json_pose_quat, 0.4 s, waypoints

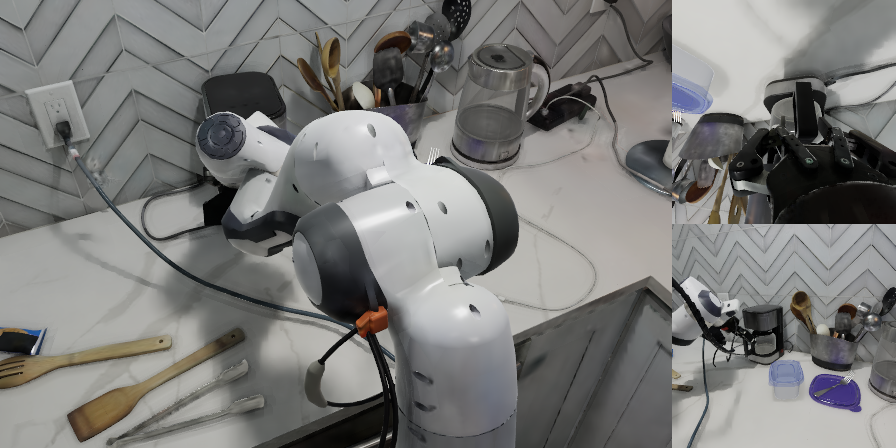R 734 86 116, 62 -16 -77, 24 97 -1, 56. Camera -231 202 896, 70 -21 -68, -29 -96 0
{"arm": {"position": [0.734, 0.086, 0.116], "rotation": [0.339, 0.112, 0.933, -0.044], "gripper": 0.056}}

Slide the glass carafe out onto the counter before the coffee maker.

{"arm": {"position": [0.732, 0.086, 0.118], "rotation": [0.334, 0.118, 0.934, -0.042], "gripper": 0.057}}
